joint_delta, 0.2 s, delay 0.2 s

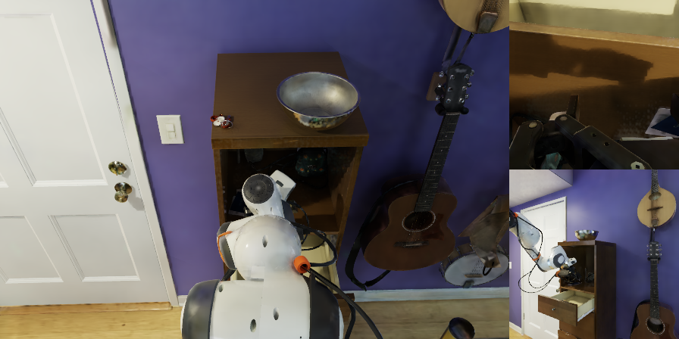R joints -25 -2 22 -137 -20 167 10, 616 -31 263, 53 -12 -84, -6 98 -17, 87. Camera -207 2 1199, 74 2 -68, 3 -100 0

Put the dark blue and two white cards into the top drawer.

R517618486621374512663501
